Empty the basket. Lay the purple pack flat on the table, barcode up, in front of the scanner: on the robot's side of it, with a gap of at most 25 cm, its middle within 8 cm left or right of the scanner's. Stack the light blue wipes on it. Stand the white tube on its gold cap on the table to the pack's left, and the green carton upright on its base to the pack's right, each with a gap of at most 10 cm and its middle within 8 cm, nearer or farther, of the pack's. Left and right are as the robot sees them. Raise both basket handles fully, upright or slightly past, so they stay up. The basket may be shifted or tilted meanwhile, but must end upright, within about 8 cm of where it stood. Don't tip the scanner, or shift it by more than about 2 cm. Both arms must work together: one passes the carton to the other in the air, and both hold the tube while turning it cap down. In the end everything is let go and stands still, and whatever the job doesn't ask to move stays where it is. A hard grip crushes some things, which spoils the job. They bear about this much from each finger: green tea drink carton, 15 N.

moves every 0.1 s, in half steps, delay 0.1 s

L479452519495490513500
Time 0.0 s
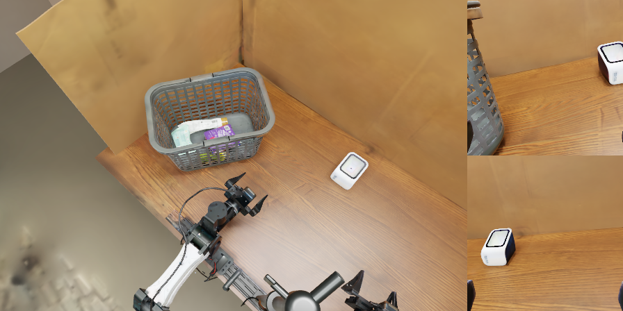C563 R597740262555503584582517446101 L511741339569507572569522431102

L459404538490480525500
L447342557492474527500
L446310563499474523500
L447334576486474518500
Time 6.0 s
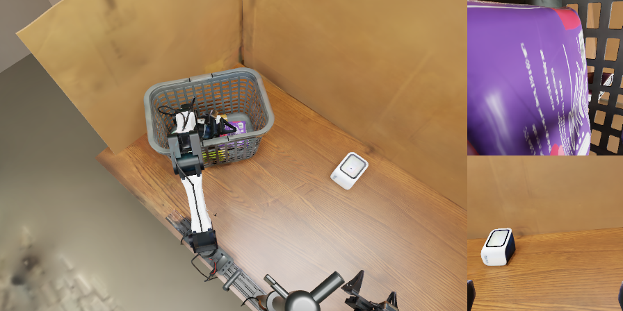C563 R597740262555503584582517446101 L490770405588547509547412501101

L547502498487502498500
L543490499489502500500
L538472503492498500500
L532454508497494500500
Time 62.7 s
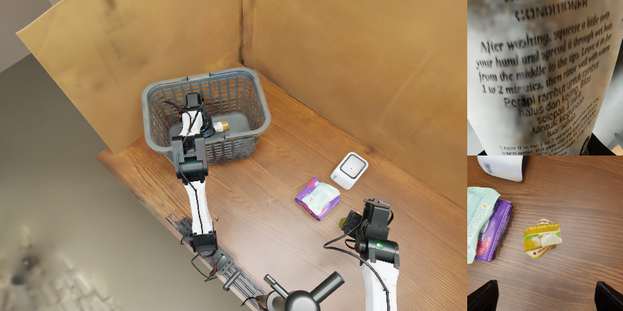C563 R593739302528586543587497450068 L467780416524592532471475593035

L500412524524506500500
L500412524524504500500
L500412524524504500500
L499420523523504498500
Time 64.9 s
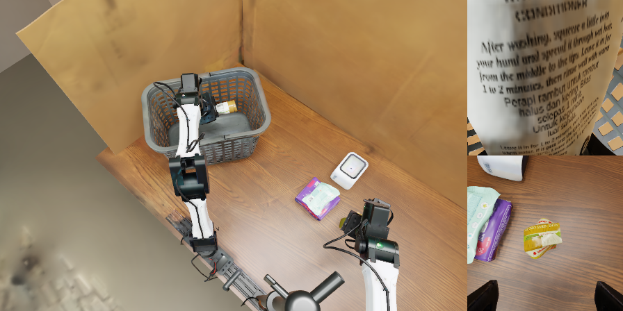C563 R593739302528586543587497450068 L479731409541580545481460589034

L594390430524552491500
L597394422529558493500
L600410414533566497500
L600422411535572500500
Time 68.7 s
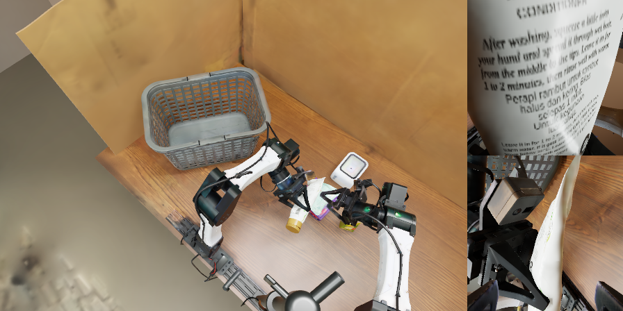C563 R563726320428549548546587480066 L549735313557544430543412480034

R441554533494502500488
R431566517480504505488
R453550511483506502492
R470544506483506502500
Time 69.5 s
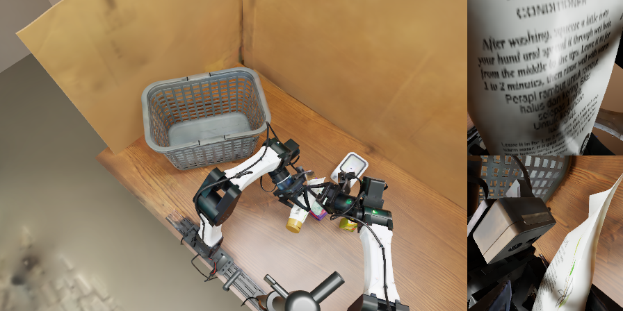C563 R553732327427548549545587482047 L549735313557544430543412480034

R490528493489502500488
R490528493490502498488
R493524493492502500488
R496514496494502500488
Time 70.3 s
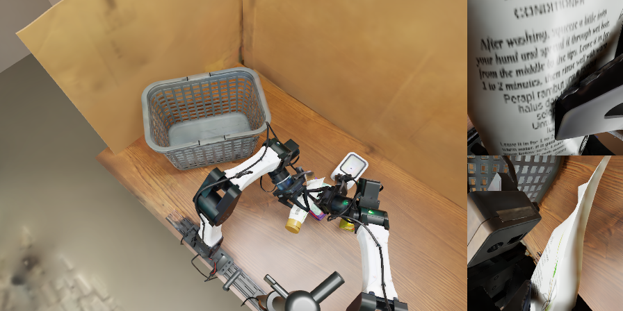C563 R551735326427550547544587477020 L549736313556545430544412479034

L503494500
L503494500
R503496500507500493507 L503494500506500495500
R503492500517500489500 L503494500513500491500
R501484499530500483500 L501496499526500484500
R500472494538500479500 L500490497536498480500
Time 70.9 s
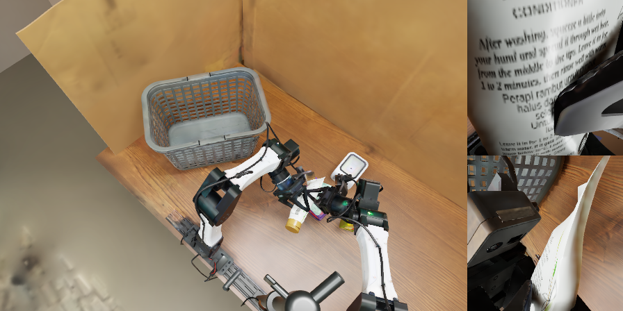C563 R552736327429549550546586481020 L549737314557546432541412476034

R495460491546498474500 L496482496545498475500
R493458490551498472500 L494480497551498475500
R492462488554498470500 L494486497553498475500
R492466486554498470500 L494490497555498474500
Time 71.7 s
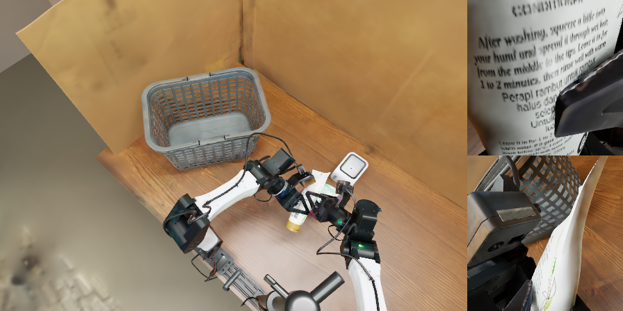C563 R551727324442530576571565529020 L550736314575556463515433427034

R487474480557498464500 L496494501559498473500
R488478478557500464500 L497496503562498473500
R487480477557500464500 L497496503559498473500
R487482477554500464500 L497496503558498474500
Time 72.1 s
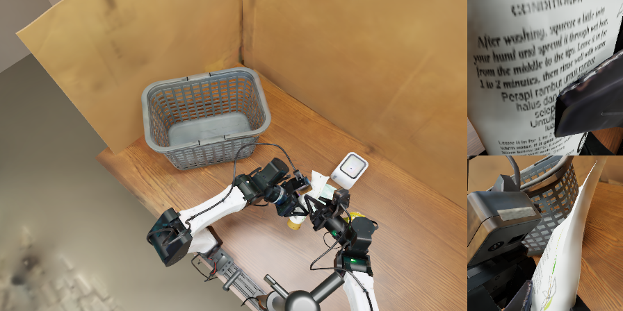C563 R549724321446513583580539546020 L550736314584551481505457410034

R488486478550500468500 L497496503555498477500
R488486481547500468500 L497494503553498478500
R491490484539502472500 L497496503543498482500
R492494488532502476500 L497498503537496485500
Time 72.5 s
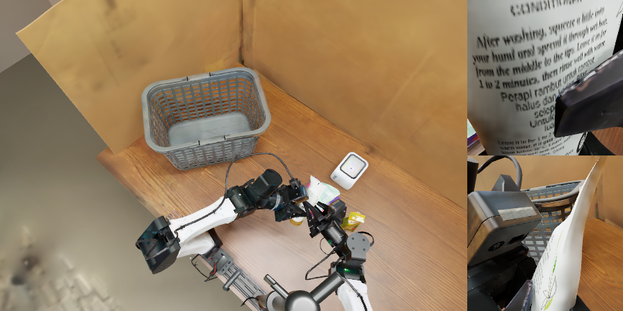C563 R547722318447501584583518553019 L550735314590544491501479402034

R495498494523500481500 L498502504529496490500
R496498498518500487500 L497504506523496495500
R497500503510500491500 L497504506516496499500
R497498503507500493500 L497502506511496498500
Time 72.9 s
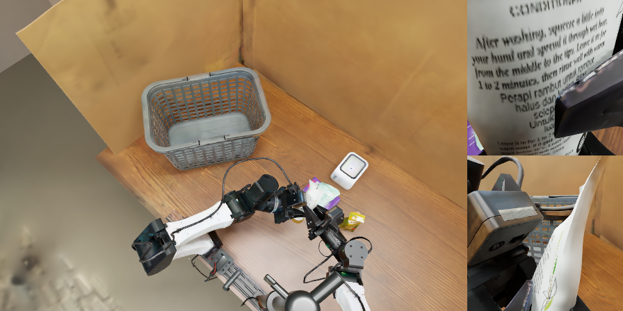C563 R547722316447495584584506554019 L550734314592539496499491400034

R498496504507500493500 L498500504509496498500
R498496504506500495500 L497500503507496499500
R498496504506500495500 L497500503507496499500
R498496504504500496500 L497500503506496500500
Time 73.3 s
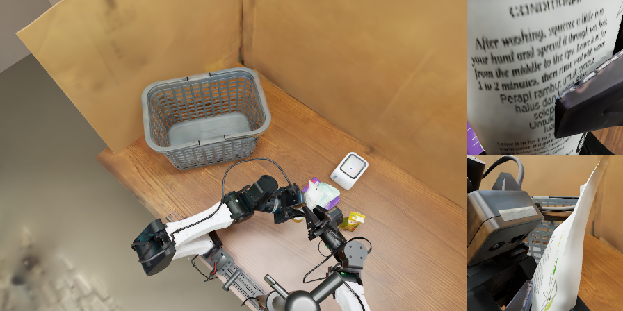C563 R546722316446494584584504554019 L550735314592539497500493400034

R501498504
R501496504
R501496504
R503496503
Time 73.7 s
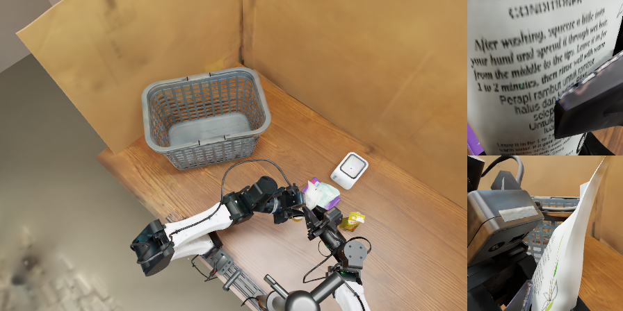C563 R546722316446494584584502555019 L549735315592539499501495400034

R503496503
R503496503
R503496503
R503496503
R503496503
R503496503
R503496503
R503496503
R503494503
R503494503
R503496503
R503496503
R503496503
R507496496500502500534
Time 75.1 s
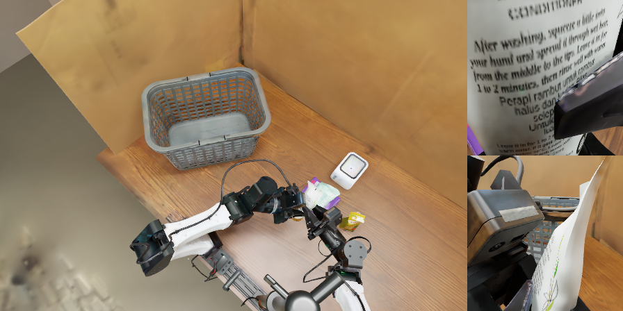C563 R546722316445494584584502555019 L549735315592539500502496400034

R510498491500502500534
R519502464499498501523
R524504437497494503508 L501500504
R537512407496498501500 L504518548503484500500
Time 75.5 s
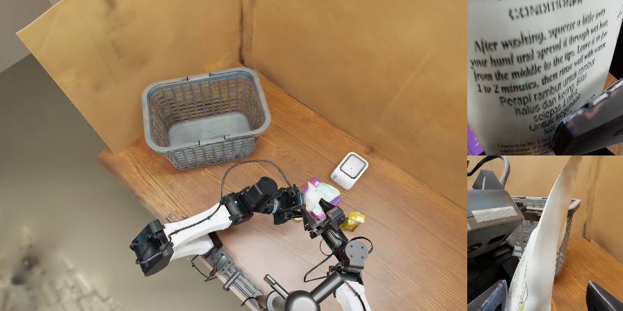C563 R551721316451493587587500549060 L549734314592539498500495400034

R540522387491502502500 L506534592507470502500
R543534382487510501500 L503556625507458505500
R539538383483516499500 L498570637507452510500
R534536393485520498500 L494574638505452512500
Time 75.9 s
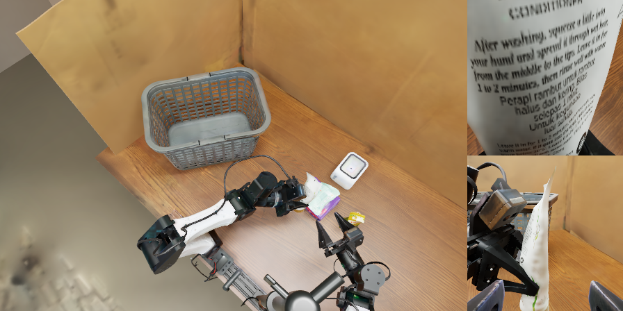C563 R564724300465499594593502535060 L552739328592536512514498401034

R530532405490520495500 L490576640504452510500
R519530429492514497500 L486588632498454510500
R509534448492510500500 L483598624493456510500
R497530467494500503500 L483608605488460508500
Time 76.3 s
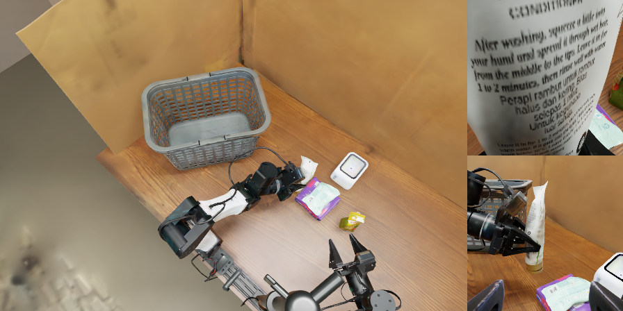C563 R571725289479504598598499521060 L552749348587538531534500406034

R488530478496494504500 L483612591486464505500
R484532485493492507500 L482606566486472505500
R481532485494490508500 L479602549486476505500
R481532485494490508500 L480580532491482505500
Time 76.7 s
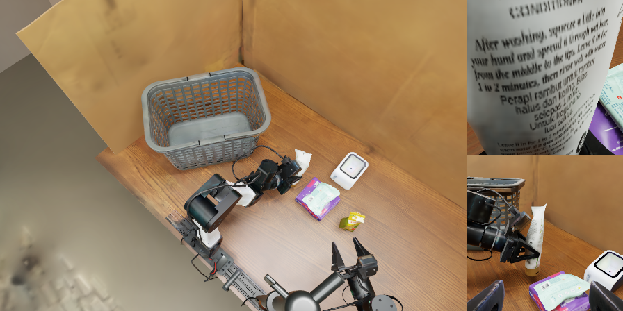C563 R572725288481504598598498519060 L552764358583540539544495411034

R479530484494490508500 L482564522494486505500
R481520488495490507500 L481546518496488504500
R483508491498492504500 L482534516498490504500
R489508494497494506500 L481528515498490504500
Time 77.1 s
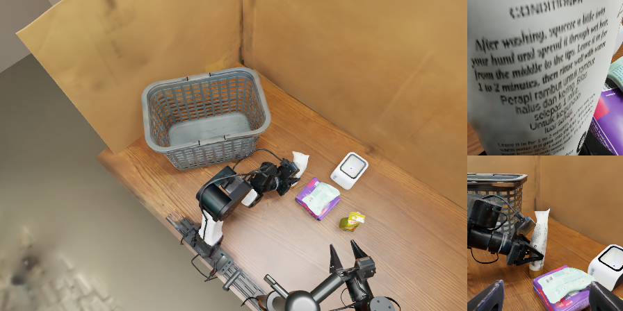C563 R570728286479505598598499521060 L552770359583540540546494411034

R494506497498496504500 L481526515497490506500
L480526513497490506500
L481526515497490506500
L480526513497490506500
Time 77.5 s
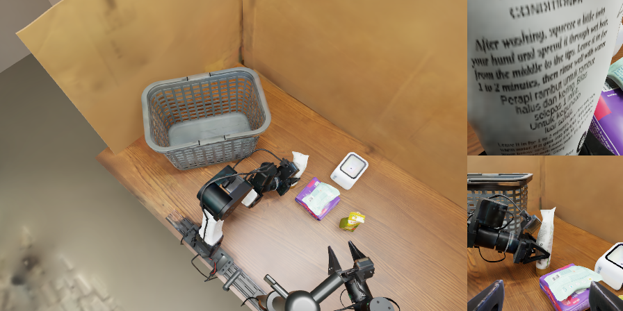C563 R569729286477505597597502523060 L552770360583539540546494411034

L483526511495490507500
L483526508495492507500
L484524506495492507500
L486524505497494508500
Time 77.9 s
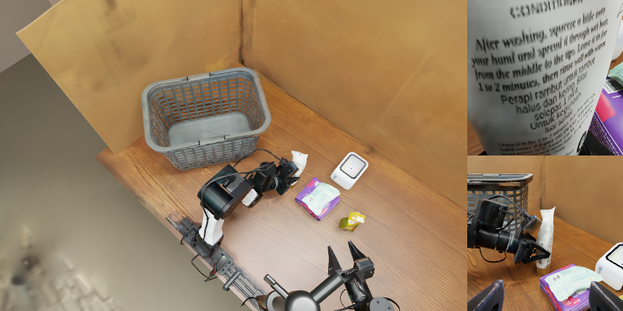C563 R569728286477505597597501523060 L552770360582539541547494412034

L486524505497494508500
L486522505497494508500
L491514502497494508514
L497504500497494508506
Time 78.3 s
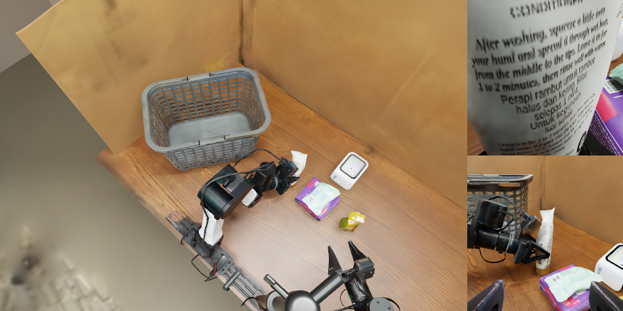C563 R569728286477505597597501523060 L551771360582540541548493412039

L499496499498496504524
L506472497504500496520
L496466490506502495520
L485462481507502493509
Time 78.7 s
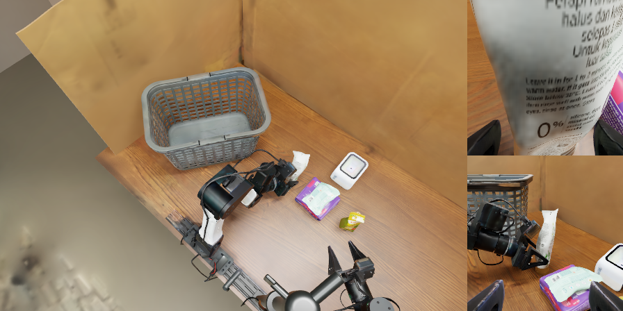C563 R569728286477505597597501523060 L548775360578547542551493414067

L470450473507502493500
L456442473506502492500
L450418475503502494500
L452400474500504494500
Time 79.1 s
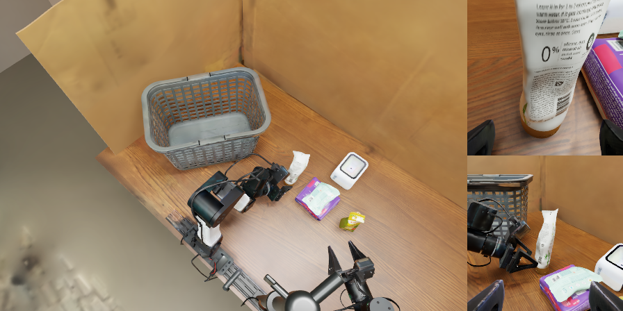C563 R569728286477505597597501523060 L538774355574552543555491417071

L465358483502506490500
L474334489503506489500
L494302511509504483494
L510276529518500478494
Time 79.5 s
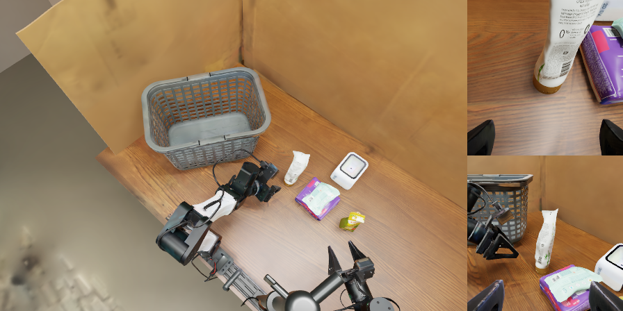C563 R569728286477505597597501523060 L528759352569560540559485421069

L514276536521498478490
L510286537521496481493
L501296548523492487492
L493302558527490491495
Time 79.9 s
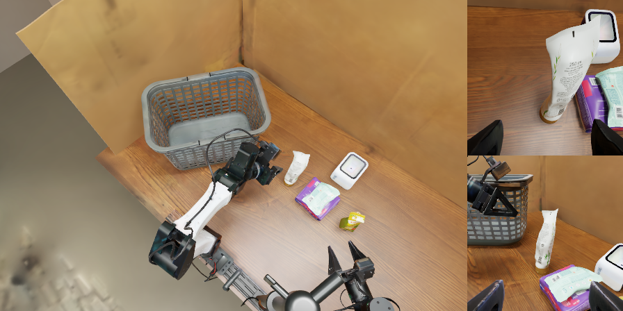C563 R569728286477505597597501523060 L528731358569555546562486423057

L481332580524486500500
L468362595522482507500
L460398599518482511500
L461418593515482513500
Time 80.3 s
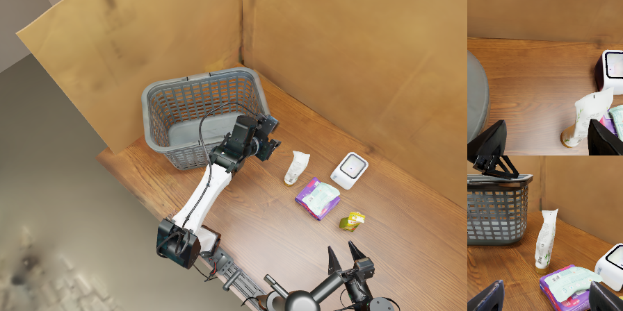C563 R569728286477505597597501523060 L523713374561556556571492431055

L469436569512488510500
L479444551514494506500
L490448525514500501500
L500450508514502498500
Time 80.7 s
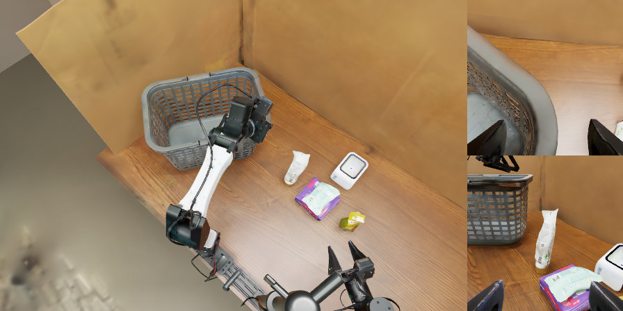C563 R569728286477505597597501523060 L518711385552560560577497436055

L504450499514504498500
L506450497514504498500
L507450496513506496500
L507450496513506496500
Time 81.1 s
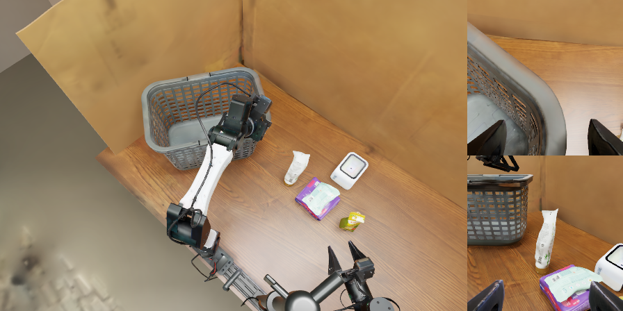C563 R569728286477505597597501523060 L517710385552560561577498437055

L506460495511506498500
L505476493507504499500
L505484493
L502484493
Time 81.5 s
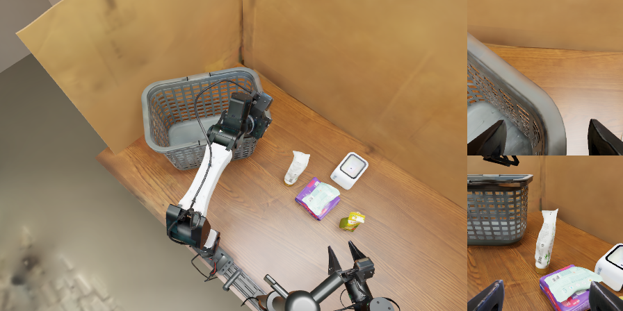C563 R569728286477505597597501523060 L518707386553557563577500436055

L500486494
L500490494
L502492496
L502496496
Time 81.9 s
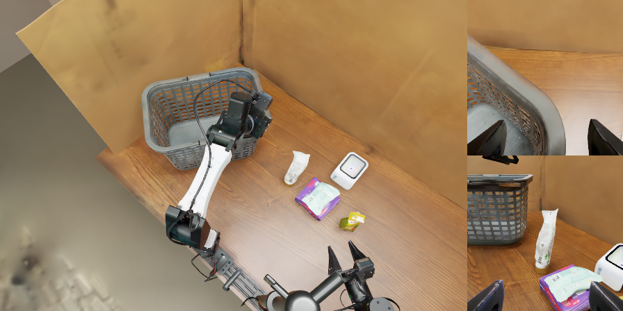C563 R569728286477505597597501523060 L517705385553556564577500436055

hold
hold
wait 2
L515532505490502507500
L531562513479504516500
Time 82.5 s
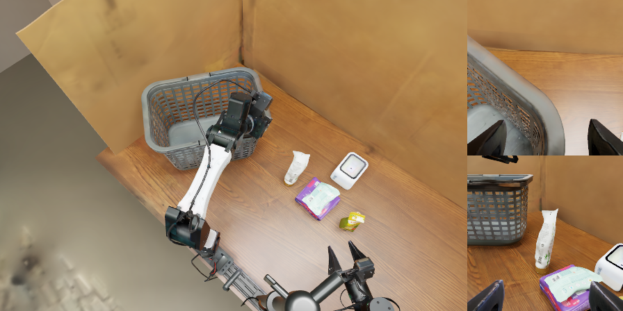C563 R569728286477505597597501523060 L517705385553557563576500436055

L535576517478504517495
L527586524479502519495
L512568519487498515500
L504548516494498511500
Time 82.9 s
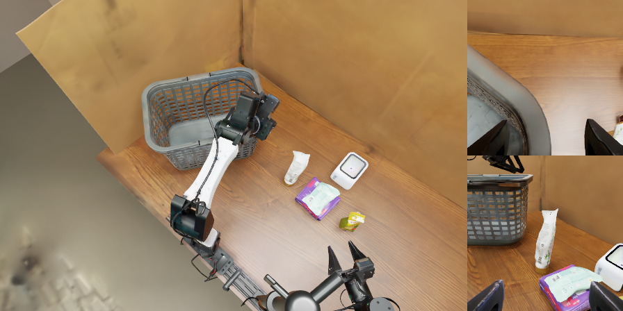C563 R569728286477505597597501523060 L523714385552566554574498433051

L501534513498498507500
L500532511498498507500
L498534510495496507495
L498536510495496507495
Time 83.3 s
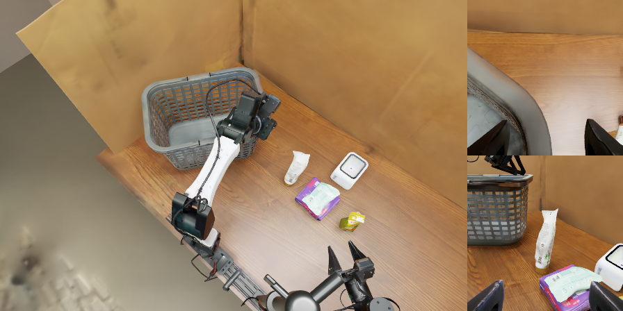C563 R569728286477505597597501523060 L523714386552566555574498433048

L498536510495496507494
L500536508495496507494
L500536506493498507494
L498530504494498505494
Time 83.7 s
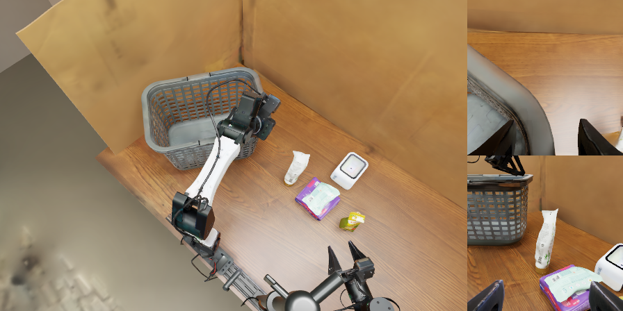C563 R569728286477505597597501523060 L523716387550567555574499433040

L500518503497500503494
L500508500499500501494
L501500501500500500494
L500500500500500500494
